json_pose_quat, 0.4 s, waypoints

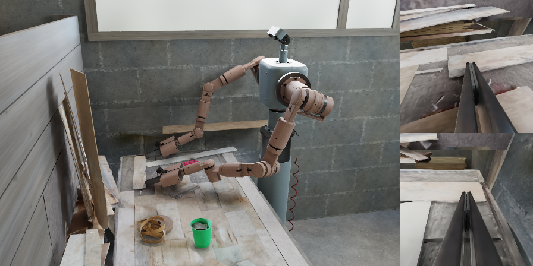R 710 -187 16, 92 4 -40, 5 -100 1, 0. L 697 151 17, 92 -17 -36, -18 -98 0, 0. Camera 600 1777 870, -9 -93 -34, -100 10 0
{"right": {"position": [0.710, -0.187, 0.016], "rotation": [0.009, -0.835, -0.023, -0.550], "gripper": 0.000}, "left": {"position": [0.697, 0.151, 0.017], "rotation": [0.050, 0.822, -0.076, 0.561], "gripper": 0.000}}

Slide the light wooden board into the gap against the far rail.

{"right": {"position": [0.719, -0.186, 0.017], "rotation": [0.011, -0.838, -0.022, -0.546]}, "left": {"position": [0.699, 0.151, 0.016], "rotation": [0.050, 0.823, -0.075, 0.561]}}
